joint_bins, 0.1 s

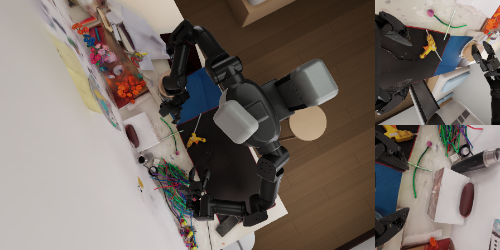R joints -4 -68 25 -138 -102 40 -57, 357 -211 134, 52 11 -85, 21 -98 0, 92. L joints -39 51 -48 -95 24 40 -96, 306 153 158, -55 -67 -49, -76 18 62, 85. Camera 296 -43 1484, -2 -5 -100, -89 47 0

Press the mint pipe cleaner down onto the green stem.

128 128 128 128 128 128 128 255 128 128 128 128 128 128 128 233
